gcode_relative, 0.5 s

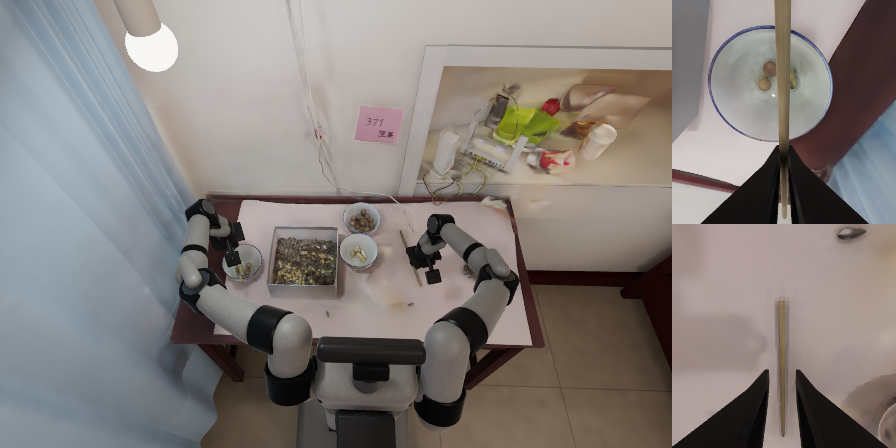R 452 -209 69, 0 -1 -100, -25 97 -1, 21. L 466 420 146, 8 4 -100, -37 93 0, 6. Camera -195 47 1300, 55 2 -83, 3 -100 -1

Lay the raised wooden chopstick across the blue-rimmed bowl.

T1 G91 G1 X-4.6 Y-2.1 Z-28.7 A0.2 B0.4 C0.4 S32.5
T2 G91 G1 X-1.9 Y1.5 Z-55.8 A-0.1 B0.0 C0.0 S2.3
